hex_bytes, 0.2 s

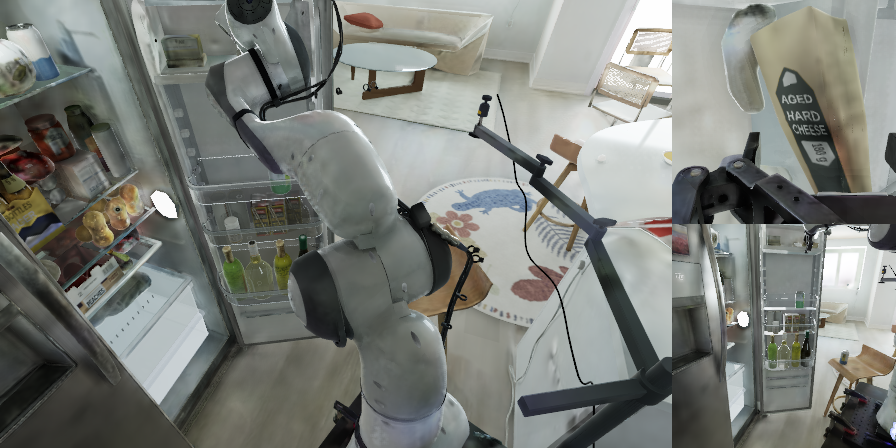R -166 302 910, -10 55 83, 6 83 -55, 88. Camera 1778, 0 67 75, 100 0 0

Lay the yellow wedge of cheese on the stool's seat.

8107FF75C8E980980C004
